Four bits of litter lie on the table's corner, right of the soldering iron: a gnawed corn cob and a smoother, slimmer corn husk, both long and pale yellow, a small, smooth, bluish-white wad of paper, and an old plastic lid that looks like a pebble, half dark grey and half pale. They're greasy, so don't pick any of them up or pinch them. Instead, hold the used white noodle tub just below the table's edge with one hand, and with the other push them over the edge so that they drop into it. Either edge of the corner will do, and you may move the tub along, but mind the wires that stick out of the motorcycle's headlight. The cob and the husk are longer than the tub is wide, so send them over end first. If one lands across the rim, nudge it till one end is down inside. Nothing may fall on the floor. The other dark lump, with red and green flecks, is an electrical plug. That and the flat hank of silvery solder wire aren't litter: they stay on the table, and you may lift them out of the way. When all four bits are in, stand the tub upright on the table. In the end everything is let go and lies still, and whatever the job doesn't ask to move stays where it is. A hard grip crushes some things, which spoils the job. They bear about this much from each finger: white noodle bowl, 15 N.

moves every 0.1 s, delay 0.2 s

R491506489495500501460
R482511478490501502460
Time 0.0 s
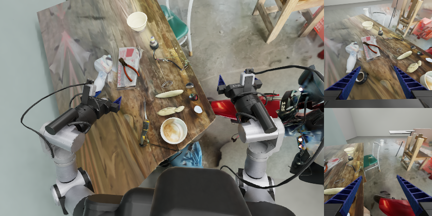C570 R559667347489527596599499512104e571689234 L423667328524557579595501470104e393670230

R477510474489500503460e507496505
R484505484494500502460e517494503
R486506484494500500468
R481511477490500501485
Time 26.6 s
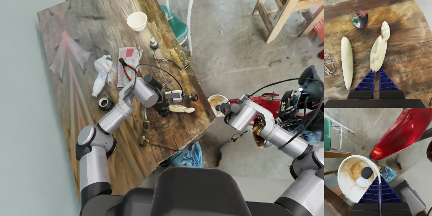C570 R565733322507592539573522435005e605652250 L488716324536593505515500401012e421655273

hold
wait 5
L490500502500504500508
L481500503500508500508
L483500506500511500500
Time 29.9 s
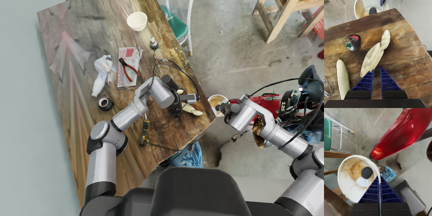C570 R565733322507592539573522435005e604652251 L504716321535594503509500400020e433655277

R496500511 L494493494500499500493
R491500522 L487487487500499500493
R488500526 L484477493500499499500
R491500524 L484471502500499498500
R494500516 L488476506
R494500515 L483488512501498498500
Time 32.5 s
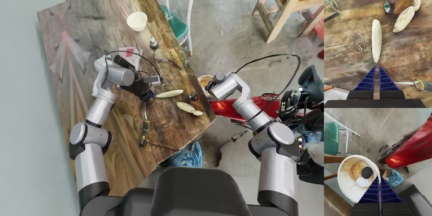C570 R553733355508591540572523435005e575652271 L466709342540591508518500402013e419647276

R498500501
hold
hold
R498499500
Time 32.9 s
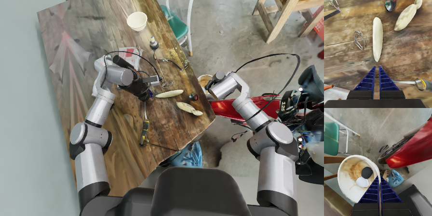C570 R552733356508591540572523435005e574652272 L465710342540591508518500402013e419647276

hold
hold
hold
hold
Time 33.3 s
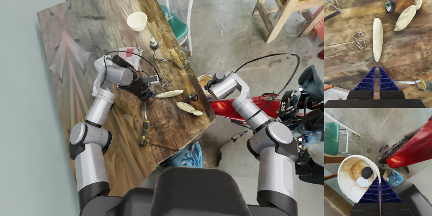C570 R552733356507591540572523435005e574652272 L465709342541591508518500402013e419647276

L500510500
L500521499500499499500
L498520498
L497513498
L508505501
L516503501
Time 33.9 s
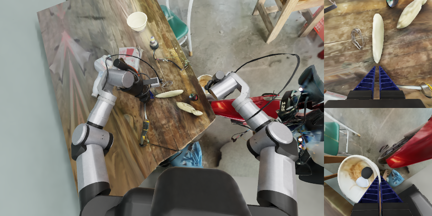C570 R552733356507591540572523435005e574652272 L465715343542590508519500402013e420650275

L521501502500499501500
L518501501500497501500
L515501500
L508501500
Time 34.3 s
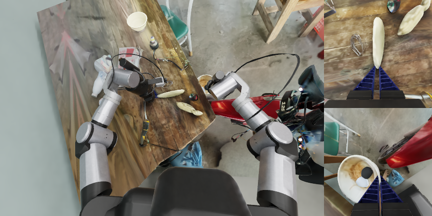C570 R552733356507591540572523435005e574652272 L471715343541591509521500402013e423650276

L507501501
L507502501500499500500
L507501500
L505501500500499501500
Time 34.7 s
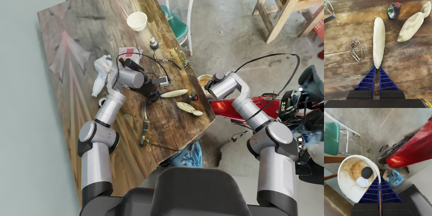C570 R552733356507591540572523435005e574652272 L476715344541591509522500402013e426650277

L506501500
L506501500
L505501500
L504502500
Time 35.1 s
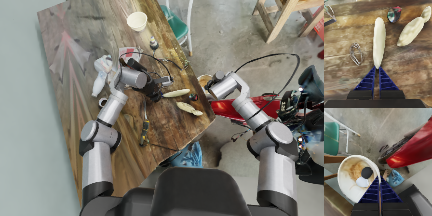C570 R552733356507591540572523435005e574652272 L478715344541591510523500403013e427650277

L502502500
Le498496501
Le497496501
L497501500
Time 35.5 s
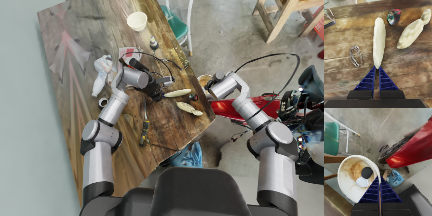C570 R552733356507591540572523435005e574652272 L480715344541590510523500403013e428650278

hold
hold
hold
hold
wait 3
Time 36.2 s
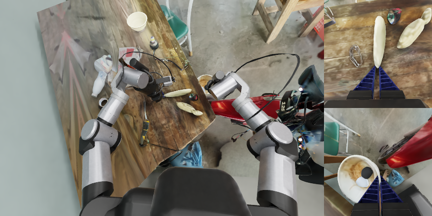C570 R552733356507591540572523435005e574652272 L480716344541591510523500403013e428649278

L510500498500498500500
L519500495
L525501494500497500500
L524501496500494500500
L523501497500495500500
L519501499500496500500
